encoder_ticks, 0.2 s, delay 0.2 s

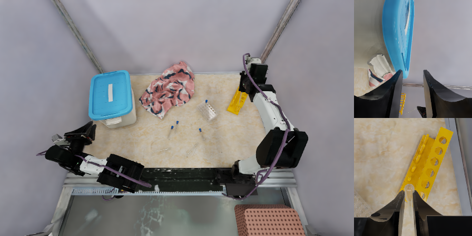R joints -4 87 74 -22 6 -3, 436 -362 228, 80 -16 -57, -14 -99 8, 10. L joints 74 47 14 24 71 -81, 216 423 215, 100 5 -7, 7 -1 100, 28. Camera -108 -23 859, 48 3 -87, 0 -100 -3
2000,3033,2891,1801,2113,2016,10,2892,2585,2203,2324,2860,1127,28

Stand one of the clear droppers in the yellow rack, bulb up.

1859,3082,2805,2265,1994,2036,0,2892,2585,2203,2324,2860,1127,29
